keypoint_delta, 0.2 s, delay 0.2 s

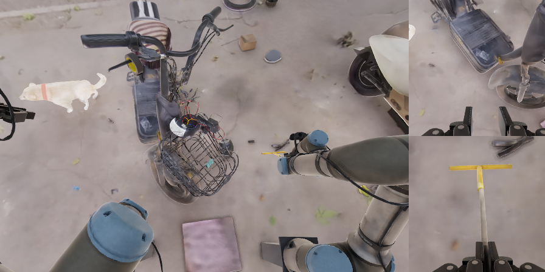R 487 1108 388, 0 100 5, 100 0 7, 8. L -532 524 328, 18 89 42, 92 0 -39, 32. Camera 1467, 0 90 43, 100 0 0

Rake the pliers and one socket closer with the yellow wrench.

R454428431510501484493501485 L500500500496500502504500498
